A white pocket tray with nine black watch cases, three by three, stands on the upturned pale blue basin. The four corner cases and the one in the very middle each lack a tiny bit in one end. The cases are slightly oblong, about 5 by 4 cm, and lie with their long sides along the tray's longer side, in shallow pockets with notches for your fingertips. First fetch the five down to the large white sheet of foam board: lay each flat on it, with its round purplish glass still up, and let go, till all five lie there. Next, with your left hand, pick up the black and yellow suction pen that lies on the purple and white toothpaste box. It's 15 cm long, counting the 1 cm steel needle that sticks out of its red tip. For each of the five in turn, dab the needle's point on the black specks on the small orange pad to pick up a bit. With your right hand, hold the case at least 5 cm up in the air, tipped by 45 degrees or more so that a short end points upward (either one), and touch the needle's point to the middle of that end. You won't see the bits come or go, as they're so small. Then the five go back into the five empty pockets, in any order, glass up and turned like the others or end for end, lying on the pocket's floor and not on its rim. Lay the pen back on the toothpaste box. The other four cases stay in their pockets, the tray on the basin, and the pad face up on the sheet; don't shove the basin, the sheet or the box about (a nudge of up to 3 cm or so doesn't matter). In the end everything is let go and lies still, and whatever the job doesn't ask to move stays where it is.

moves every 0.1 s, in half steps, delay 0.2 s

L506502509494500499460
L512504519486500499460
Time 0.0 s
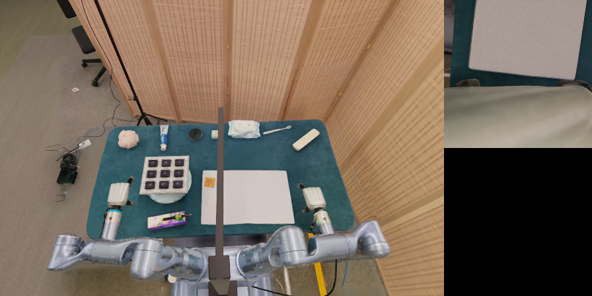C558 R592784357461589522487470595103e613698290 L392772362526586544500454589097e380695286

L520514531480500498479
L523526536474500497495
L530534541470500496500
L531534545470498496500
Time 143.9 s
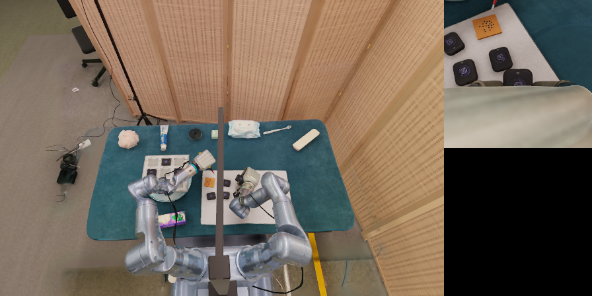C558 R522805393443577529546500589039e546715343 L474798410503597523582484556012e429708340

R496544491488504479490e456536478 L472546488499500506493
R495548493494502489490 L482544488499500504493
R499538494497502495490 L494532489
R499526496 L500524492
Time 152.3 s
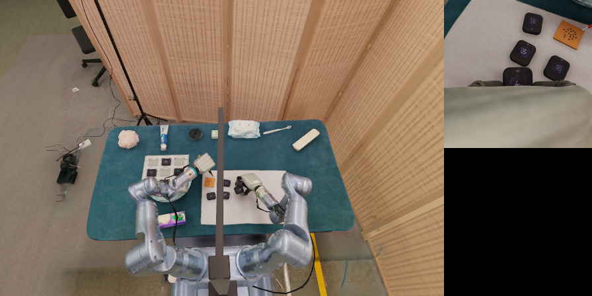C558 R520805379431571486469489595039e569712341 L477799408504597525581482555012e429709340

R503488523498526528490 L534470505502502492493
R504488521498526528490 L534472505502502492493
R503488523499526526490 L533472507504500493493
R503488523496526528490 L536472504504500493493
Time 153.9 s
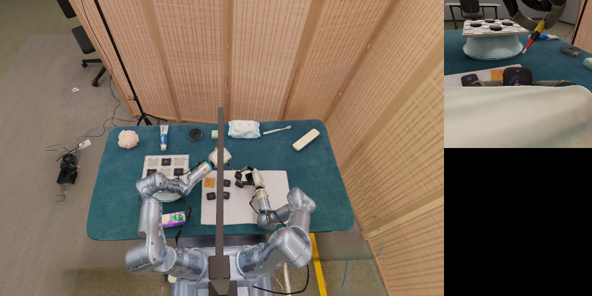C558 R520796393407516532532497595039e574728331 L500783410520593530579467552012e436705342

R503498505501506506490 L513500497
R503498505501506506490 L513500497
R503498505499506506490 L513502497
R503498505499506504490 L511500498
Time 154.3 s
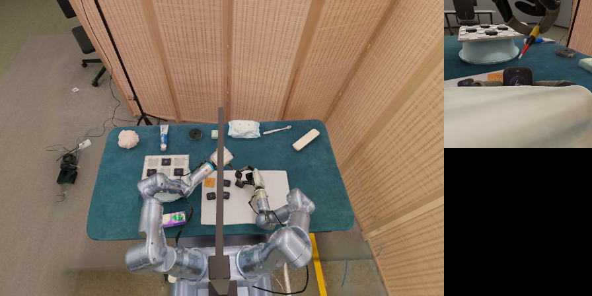C558 R520796394407512536536499593039e574729330 L502784409520593531579466552012e437706342

L506500499
hold
R503498503
R504498501
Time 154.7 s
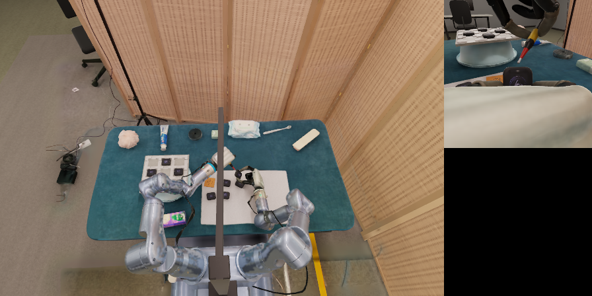C558 R520796394408510538538500593039e574730330 L504784409520593530578466552012e438707342

R504500501
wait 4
L500502500
L498504502
L500506500
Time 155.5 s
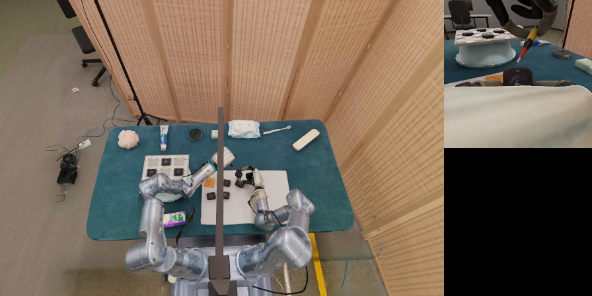C558 R520796395408510538538500592039e574730330 L504784409520593531578466552012e438707342

L500508498
L500508498
L500506500
L500506498
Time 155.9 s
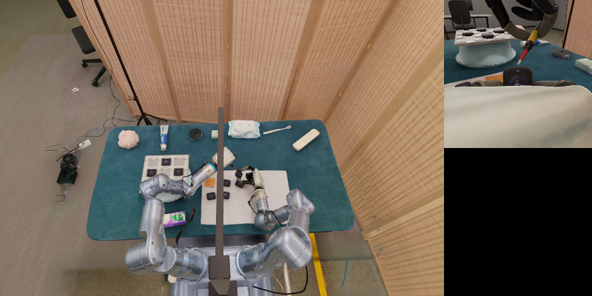C558 R520796395408510538538500592039e574730330 L504785409520593531578466552012e439708342

L501508496
L500506498
L500500500
hold
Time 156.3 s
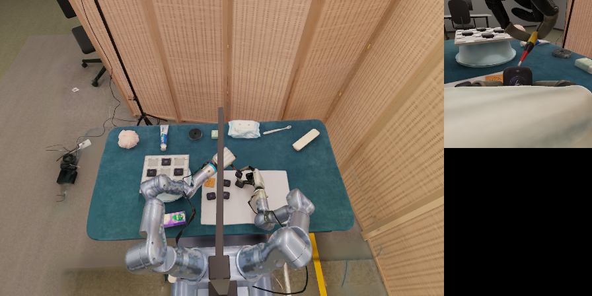C558 R520796395408511538538500592039e574730330 L505785409520593531578466552012e439708342

hold
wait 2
L495494505
L489488512
R500504492496500491490 L476482509500496500493
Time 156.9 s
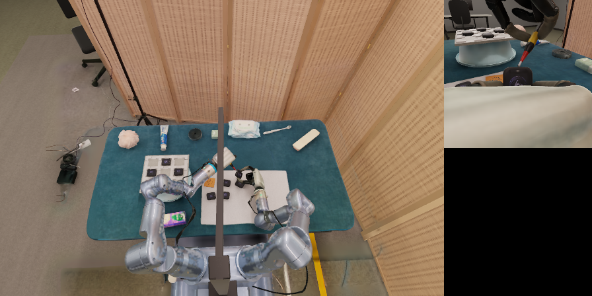C558 R520796395408510538538500592039e574729330 L504785409520593530578466552012e438707342

R499508485492500482490 L465482503498492500493
R499510477487502475490 L458490487495488497493
R501514474486502468490 L456496476493486494493
R500516471485502466490 L460504467491484494493
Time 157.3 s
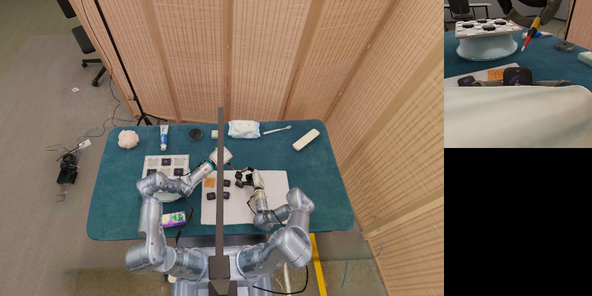C558 R520798392410524537538500592039e572728332 L498782409519594530576467556012e435704342

R500516469485504466490 L462504465493484496493
R498514469484504468490 L465506464493484496493
R497516467482502468490 L463506463493484494493
R498516469485502466490 L463506463493484494493
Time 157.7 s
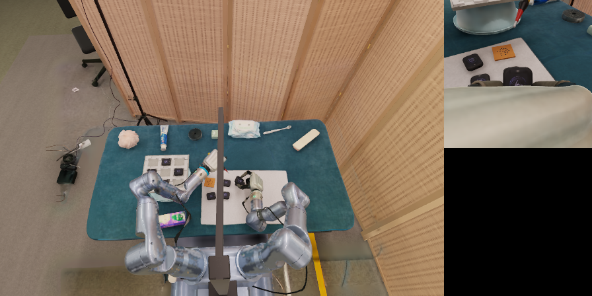C558 R521801386421550534540500592039e567725336 L491783402518595527569469565012e430703341

R496518469485502466490 L463506463493484496493
R497518467483504466490 L462506465493484496493
R497516467485504466490 L462508465493482494493
R497526467485502466490 L463508463493482494493
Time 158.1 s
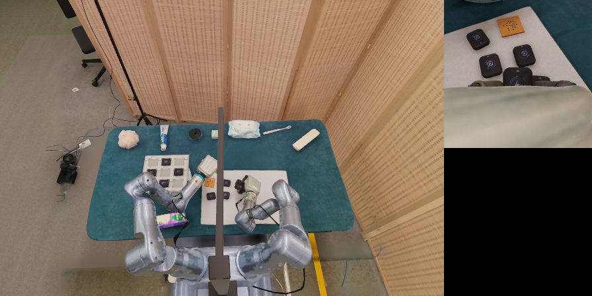C558 R521804380437573528541500591039e557725338 L484785394518596523560470574012e426704340

R497536467483502466490 L463508462493484496493
R497542475489502477490 L463508462493484496493
R497546485494502489490 L463508463493484496493
R500538490495500495490 L463510462491484496493
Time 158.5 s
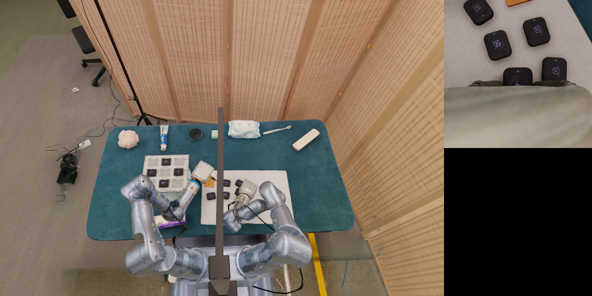C558 R520810374455587522542499591039e546728337 L477786386518596521551473582012e422706338

R497526493 L463510462491484496493
R501514496498500500527 L461510461493484496493
R501508496500500500527 L463510462493484496493
R500504498500500500513e489492504 L464510460492484498493
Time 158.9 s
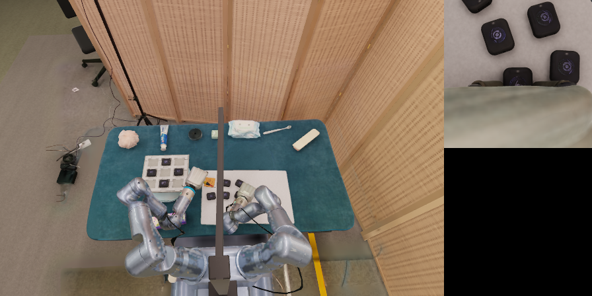C558 R520815373457588520542500591041e543730335 L470787379519597517540476588012e418708336

R501502496498498500505e487490505 L464510460492484498493
R500498498 L464510460493484496493
R500496498 L461510461493484496493e472522476
R500484498 L463510462493484496493
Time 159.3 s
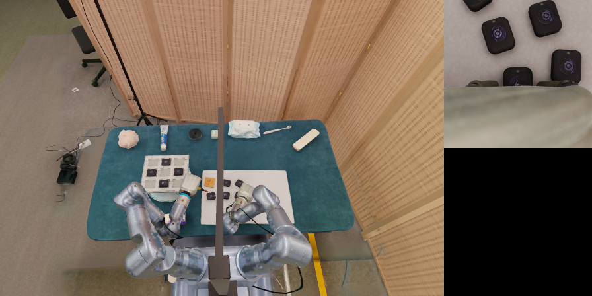C558 R520816373457588520542500591052e542729336 L463789371519597514530480593012e415712333

R502472498 L465510462493484496493
R513458499 L466512460493486496493
R521452498500498498500 L464512460493486496493
R542458497500494498500e531460525 L463512462493484496493
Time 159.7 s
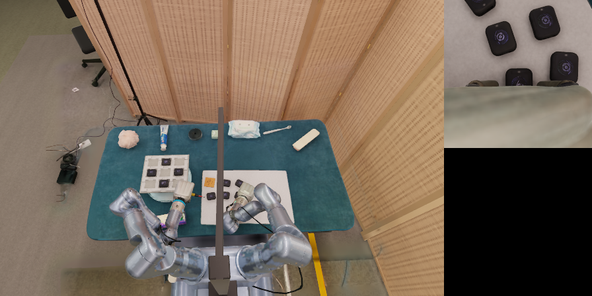C558 R521810373457588520541500591052e544726338 L456791363520597511520485597012e410716329

R557470492500490500500e544458522 L465512462493484496493
R572480491498490498500 L466514460491484496493
R572488491498488498500 L466514460491484496493
R572492491500488498500 L466514460493484496493
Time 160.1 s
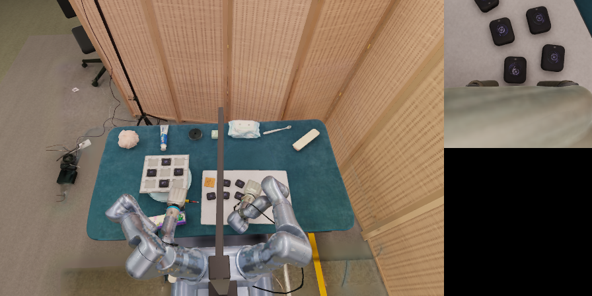C558 R530803372455588517536500593052e552719341 L449794355522597508509490599012e406720324

R572492489500488498500 L466514460493484496493
R570492488498490498500 L465514462493484496493e472514459
R566494489498490498500 L469514465493486496493e472512459
R544496493498494500500 L478510477497490497493
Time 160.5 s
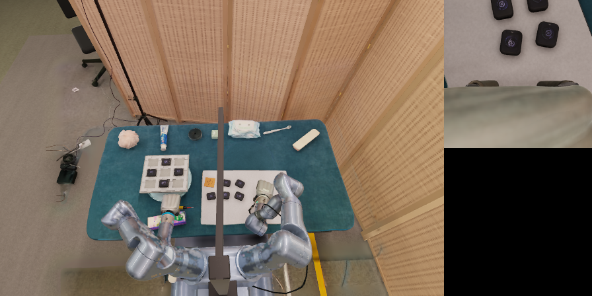C558 R544801370454588514528499596052e563714342 L442796347523597505498495600012e403722319

R534498493498494500500 L481514482496492499493
R532498495 L481520482496492499493
R534498493498496498500 L482522480496492499493
R519498496 L491514486e489508477
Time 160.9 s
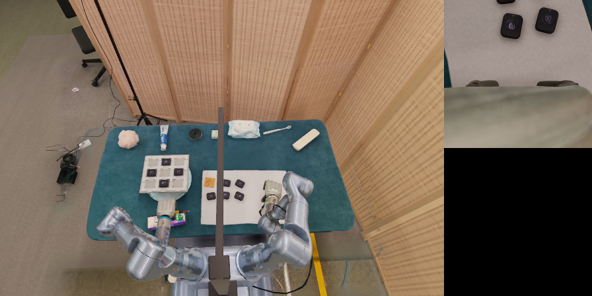C558 R552800369454588512523499597052e570710342 L438799343524597504491498600012e399724314

R513500497 L495514493e490506479
R511500496e513496497 L497516497
R513502495e513496495 L497516497
R511502496 L497514497
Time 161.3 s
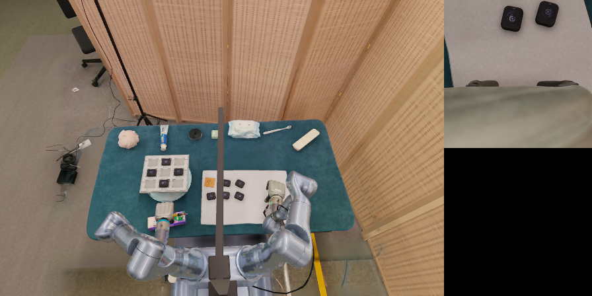C558 R554800369454588511522499598052e572709341 L436802341525597503489499599012e398726310

R509500498498498500500 L497514497
R511500498 L498512498498498500493
R511500496 L498512498
R509502496 L498510498
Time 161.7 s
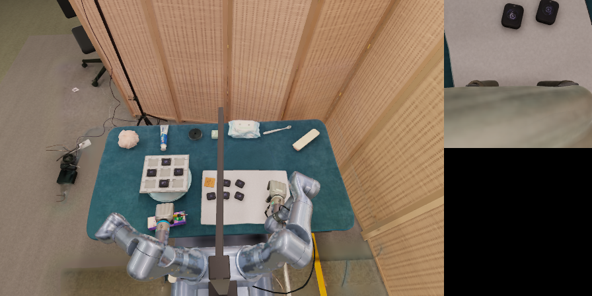C558 R555799369454588511521499598052e574708340 L436805341525597503489500599012e398727310

R507502497 L498506498
R505502497 L498504498
R505502497
R507502497
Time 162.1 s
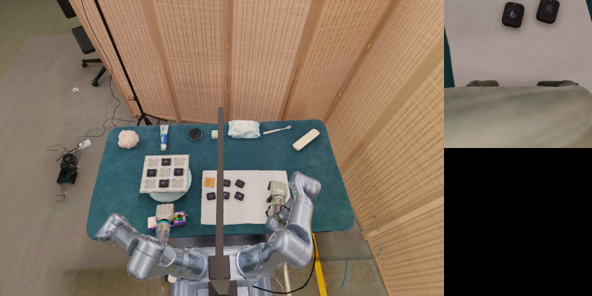C558 R556799368453588510521499598052e574708340 L436806341525597503489500599012e399727310

R504500499
hold
hold
hold
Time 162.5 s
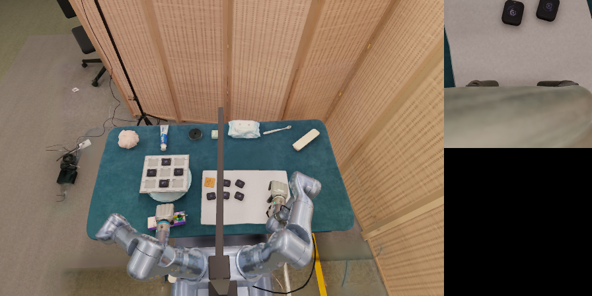C558 R556799368454588510521500598052e574708340 L436806341525597503488500599012e399727309

hold
L500508500
L500516502
L500516500
L500512500
L500508500
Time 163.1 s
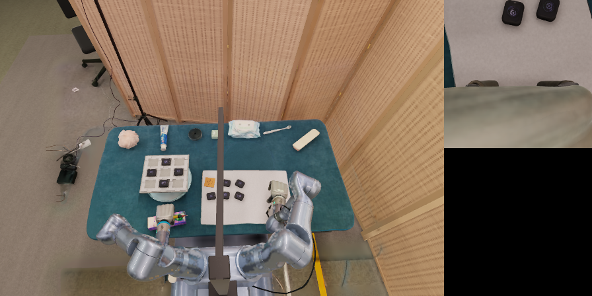C558 R556799368454588510521500598052e574708340 L436808341525597503488500599012e399728309

L500506500
L500504500500500500518
L500502500500500500518
L500500500500500500511
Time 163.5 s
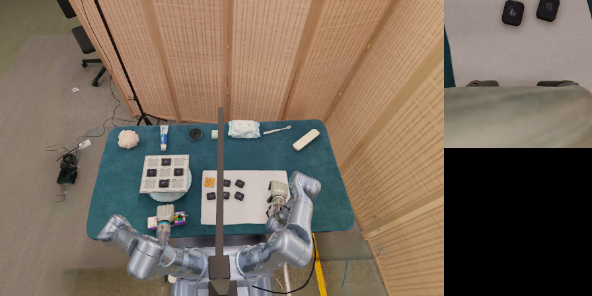C558 R556799368454588510521500598052e574708340 L436809341525597503488500599013e399729309

hold
hold
hold
hold
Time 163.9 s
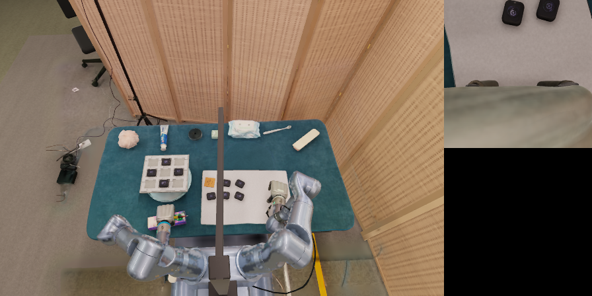C558 R556799368454588510521500598053e574708340 L436809341525597503489500599019e399729309

L500494498500500500512
L500488498500500500512
L500478500500500500507
L499466504
L503456517
L508450528
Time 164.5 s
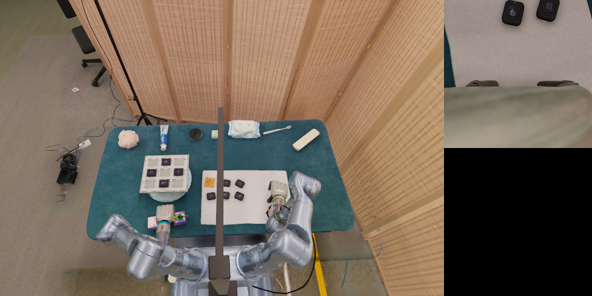C558 R556799368454588510521500598053e574708341 L436806340525597502488501599027e399727310

L515452544502500502500
L519456553
L524460560
L524466560502500502500
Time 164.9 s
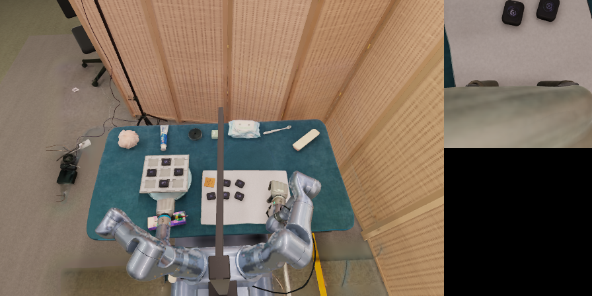C558 R556799368454588510521500598053e574708341 L439797348524597502488500599027e399722315

L530470560e520484531
L535470557
L545474550502498500500
L550476545
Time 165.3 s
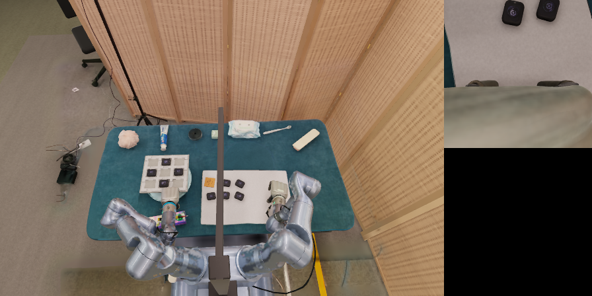C558 R556799368454588510521500598053e574708341 L444791359523597502488500599027e404719322

L563490532502500502524
L564500524502498502524
L566516516500500502513
L560526517502500502505
